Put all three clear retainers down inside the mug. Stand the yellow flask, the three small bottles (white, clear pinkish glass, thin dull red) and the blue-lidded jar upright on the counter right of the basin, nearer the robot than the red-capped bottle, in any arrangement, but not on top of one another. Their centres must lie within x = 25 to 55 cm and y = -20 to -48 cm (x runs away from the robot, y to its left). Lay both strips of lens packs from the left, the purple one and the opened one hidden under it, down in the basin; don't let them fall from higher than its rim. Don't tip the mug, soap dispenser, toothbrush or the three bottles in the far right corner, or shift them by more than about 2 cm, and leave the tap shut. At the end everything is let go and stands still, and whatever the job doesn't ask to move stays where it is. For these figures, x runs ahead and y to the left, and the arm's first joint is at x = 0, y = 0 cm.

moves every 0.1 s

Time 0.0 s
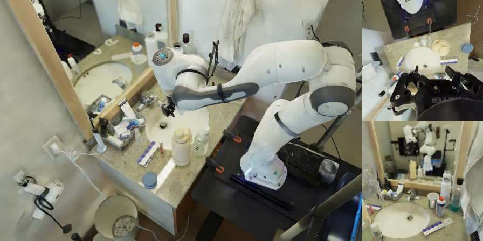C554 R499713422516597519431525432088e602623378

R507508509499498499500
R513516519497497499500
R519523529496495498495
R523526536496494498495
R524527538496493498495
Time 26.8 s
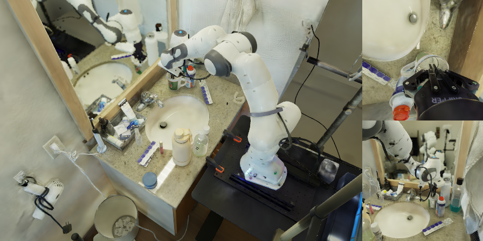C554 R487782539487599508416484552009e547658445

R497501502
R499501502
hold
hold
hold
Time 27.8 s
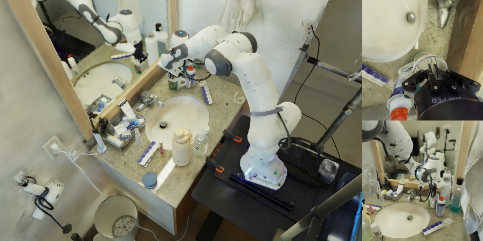C554 R486783540485598509417482552014e547658446

hold
hold
hold
hold
hold
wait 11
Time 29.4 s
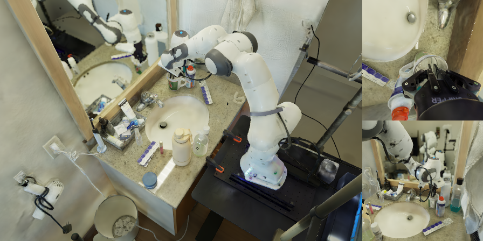C554 R486782539485598509417482552014e548657446

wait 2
R501491499
R502482498
R502465498
R502451497
R514456486499499498500
R526466475498499496500
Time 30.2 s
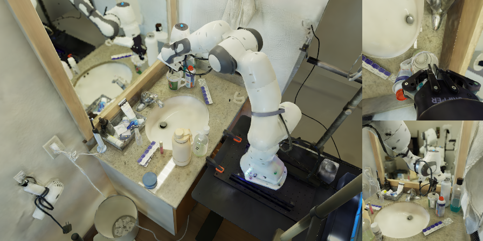C554 R486770540484598512416480551014e551651442

R536478467498499495500
R542490463498499495500
R544497462499499495500
R545500464500499495500
R533500474501499497500
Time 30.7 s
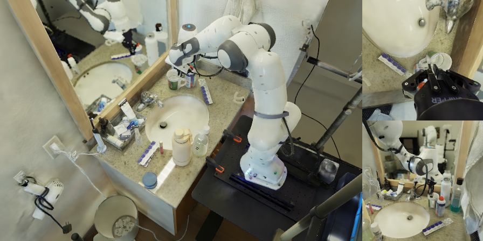C554 R500767528489599510415485551014e558641435

R533501478501499497513
R536501480501498497513
R542503479501498497509
R532501485501498498500
R535502487501497498500
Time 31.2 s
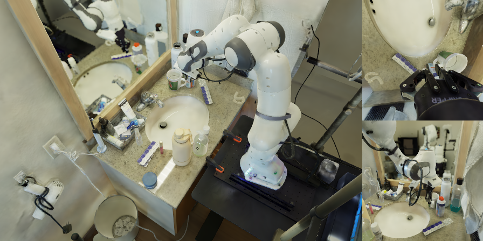C554 R511768521492599510415488551027e562636431

R538503489502497497500
R544505489502497497500
R534503492501497498500
R536503494501497498500
R539504497501497498500
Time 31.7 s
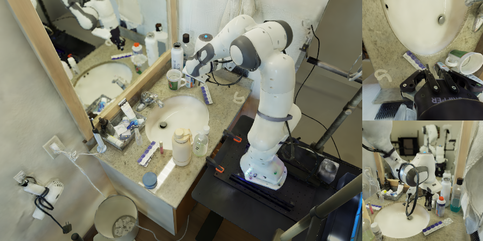C554 R525771516495599511413490549027e566633428

R546506498502497497500
R536504500502497498500
R537504501501497497500
R539505502501497497500
R545507504502497497500
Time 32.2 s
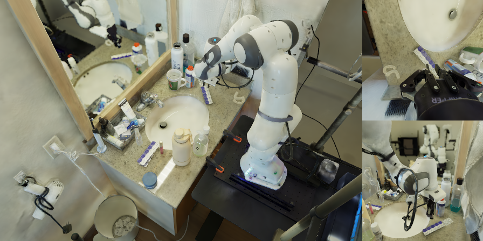C554 R539774515498599512412493548027e570631427

R535505505502498498500
R537505506501498498500
R539506507501497497500
R545507508501497497500
R536505508501497498500
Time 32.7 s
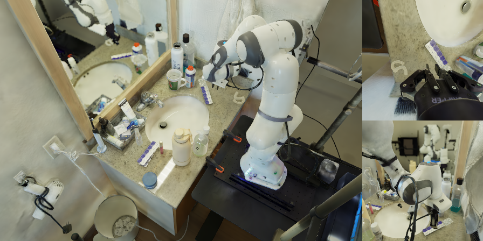C554 R553778515501599513412495547027e573631429

R538507508502497497500
R540508509502497497500
R546511509502497496500
R537509509501498497500
R538510509501498497500
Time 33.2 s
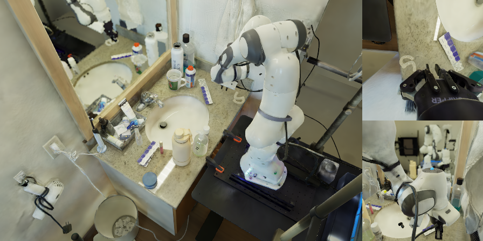C554 R565780515503599514411496545027e575631430

R536510509501497497500
R536511509501497497500
R534511509501498497500
R527509509501498497500
R523508509501498497500
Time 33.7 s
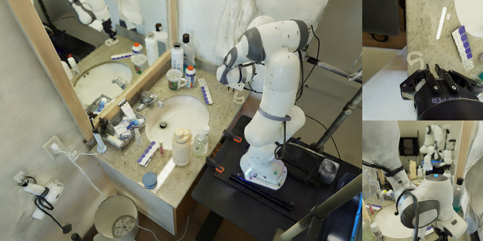C554 R576782515505599515410497544027e578632432

R520507508501498497500
R519507508501498497500
R519506508501498497500
R519506508501498498500
R520506508501498498500
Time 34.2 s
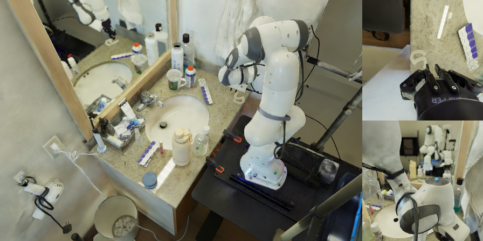C554 R580784515506599515410498544027e578633434

R519506508
R516505508
R511505508
R507504508
R505504508
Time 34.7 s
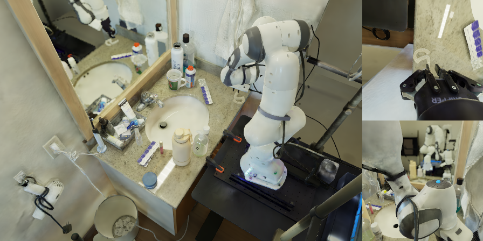C554 R583784515506599516410499544027e579633434

R505504508
R506504508
R506503508
R504502507
R502501507
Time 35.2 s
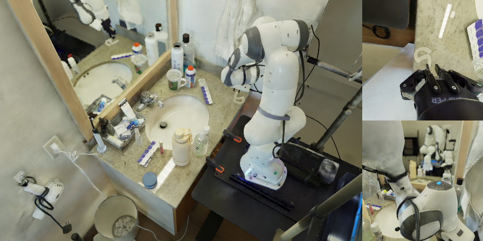C554 R585785516507598516409499542027e579633435

R500500505
R500500503
hold
hold
hold
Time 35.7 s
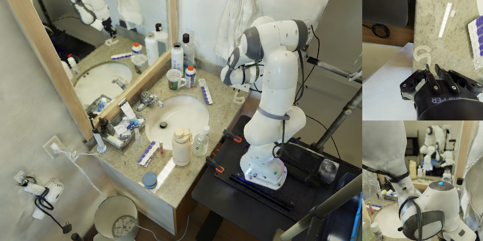C554 R585785517507598517409499542027e579634436

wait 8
R501507500499501499500
R502515502499502499500
R503521503499503500500
R503523506500504500500
R501522508500503500500
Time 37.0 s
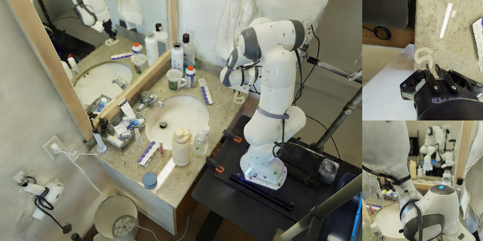C554 R586790516508599514411501545027e577636439

R500517509
R499514510502502500500
R499512510502502501500
R499512509503502501500
R499510508502502501500
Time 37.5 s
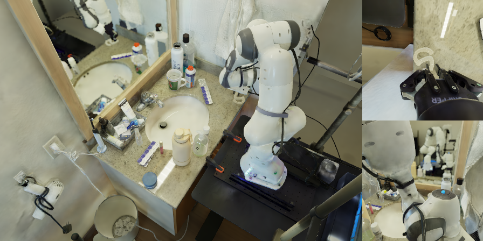C554 R586794517509599513411502546027e576639443

R499511507502502501500
R499511508
R498509508503501501500
R498507507503501501500
R498505506
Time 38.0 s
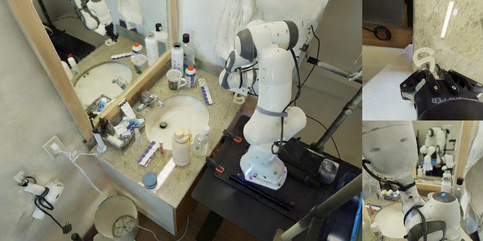C554 R587796518509599514411502546027e576641445

R498504506
R498503506
R498503506
R498503504
R499503503
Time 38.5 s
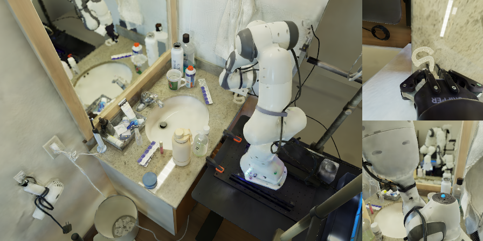C554 R586796519508598515411501546027e576641445

R499502502
hold
hold
hold
hold
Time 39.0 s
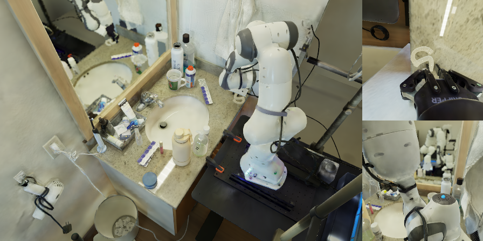C554 R586797519508598516412500547027e576642446

hold
R500500499
R500502499
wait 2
R500501499500500500473
R500501500500500500473
R500500500500500500477
R500500500500500500486
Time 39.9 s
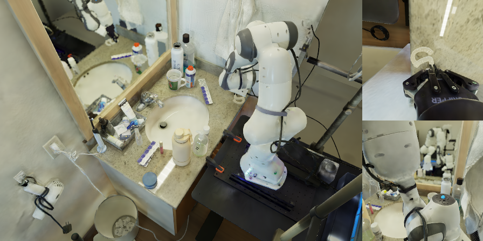C554 R586797519508598516412500547008e576642446

R500500500500500500492
R500500500500500500492
R500500500500500500492
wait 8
R499487500
R497475500
R484468500501500502492
R471464497501500503492
R461465492500499504492
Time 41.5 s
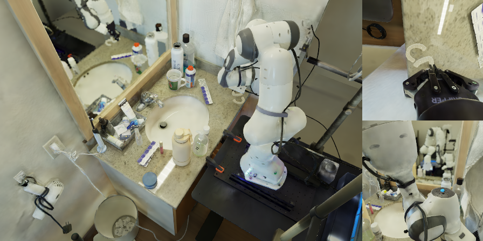C554 R581791523506598519412496547008e576639443

R456469488500499504492
R456473485500500504492
R457476485499500504492
R470482485498500503492
R470482486499500503492
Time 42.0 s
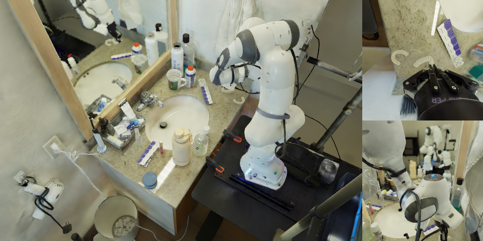C554 R565784523501597522412491546008e573636437

R468481487499500503492
R461479486500500504492
R468482486499500503492
R467481487499500503492
R466481488499500503492
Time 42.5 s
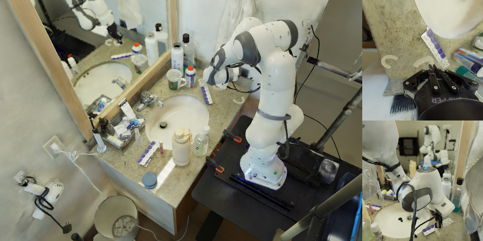C554 R551779522497597526412485545008e571634432

R462479489499500503492
R470482490
R469481493499500503492
R468480495500500503492
R463478497500500503492
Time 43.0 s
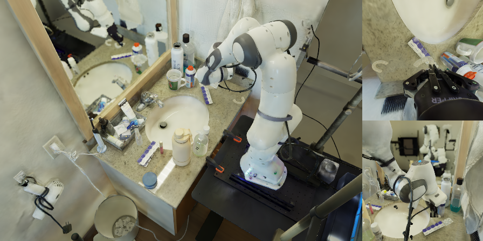C554 R537773522492596528413479545008e569632429

R470481496
R468481496499500502492
R467481498499500502492
R463479500500500502492
R472482499
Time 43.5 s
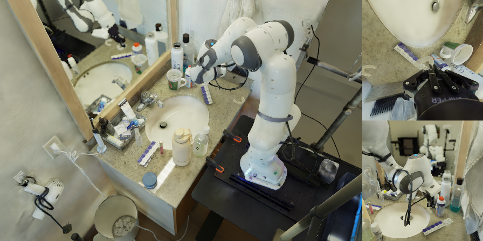C554 R523767523487594531414473544008e566632426

R471483501499499501492
R469484504500500501492
R464483507500500502492
R471487505
R469492509499499501492
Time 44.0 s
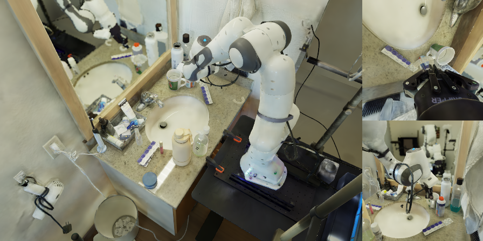C554 R510761525483592534416468543008e564632425

R466496514500500501492
R460497518500500502492
R468500514
R467504516499500501492
R468506517499500502492
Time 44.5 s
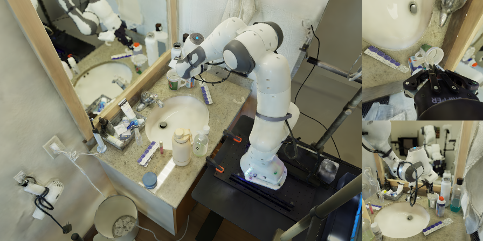C554 R499759531479591537416464542008e560636428

R468506518
R470506517499500502492
R478505514
R482505512
R485505510499501501492
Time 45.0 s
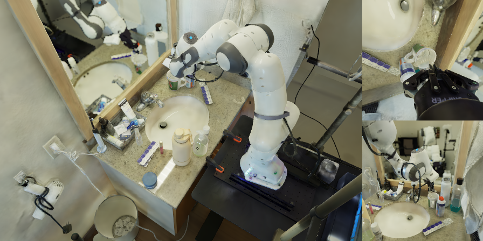C554 R490761537477590538417462541008e555641432

R487504509
R488504507
R488503506
R488503506498500501492
R488503506
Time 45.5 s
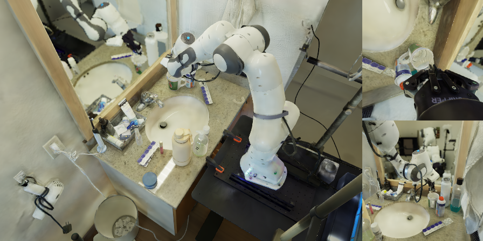C554 R487762539476589539418460541008e553643434

R490502505
R493502503
R495501501
R496500499
R496500498
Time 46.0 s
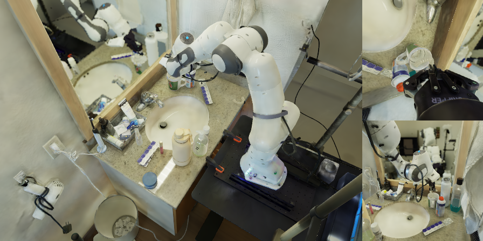C554 R485763541476589539418460541008e552645436

R497500498
R497500498
hold
hold
hold
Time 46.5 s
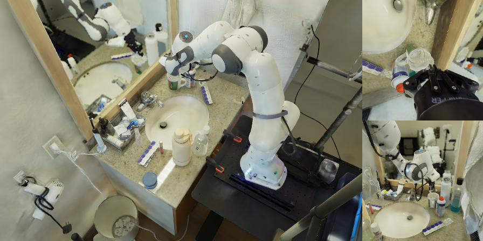C554 R484763541476590537418461542008e552645436

hold
hold
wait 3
R501506500
R502513500501500501492
R503518500
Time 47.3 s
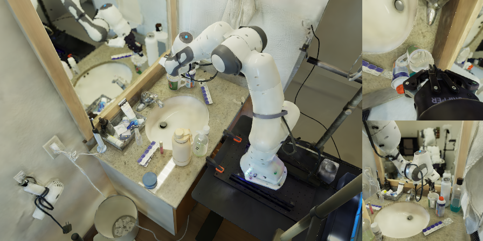C554 R484765540476590536418462542008e551645436

R503519500
R504518500
R504516500
R504515501
R504514501
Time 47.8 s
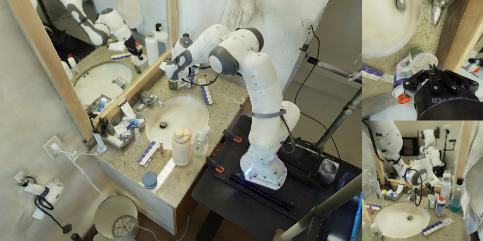C554 R485772539477590536417462542008e550648438

R503512501
R503510502
R502508503
R502508503
R502509504
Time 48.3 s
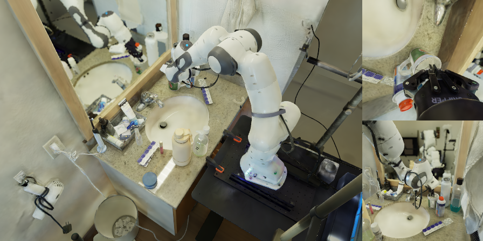C554 R486776539477590536418462542008e549650440

R501508504
R501505504
R500502504
R500500504
R500499504
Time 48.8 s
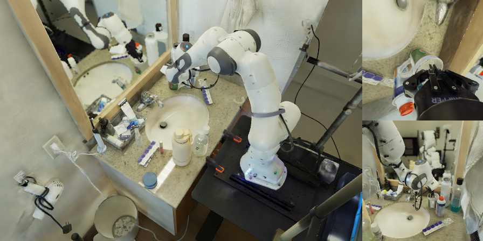C554 R486777539477590536418462542008e549652441

R500499504
R501499503
hold
hold
hold
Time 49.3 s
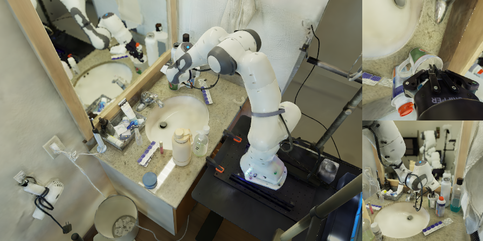C554 R486777540475589538418460541008e549652442

R501500499500500500514
R501500499500500499507
R501500499500500499506
hold
hold
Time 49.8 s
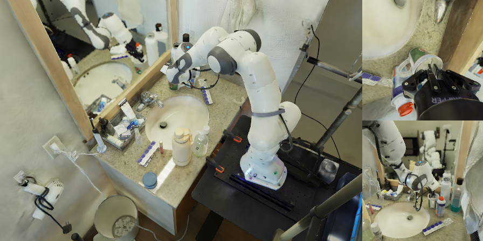C554 R486777541475589538418460541014e549652442

hold
hold
hold
hold
R501500498
R501500498
